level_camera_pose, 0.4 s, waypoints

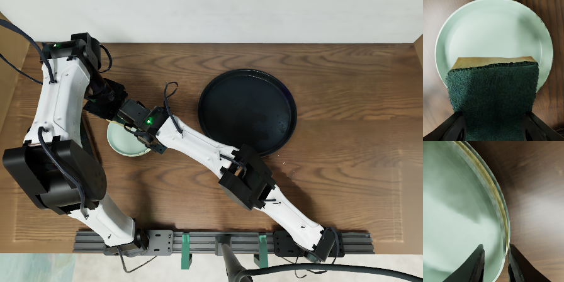R -196 735 250, -28 95 13, 80 31 -51, 19. L -278 620 301, 1 100 -1, 39 0 92, 41. Camera 787, 0 95 32, 100 0 0
R451684312472595513580531449019 L431655325501600499539500592041

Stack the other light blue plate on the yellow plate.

R459669310471595512580531449020 L431655325501600499539500592032
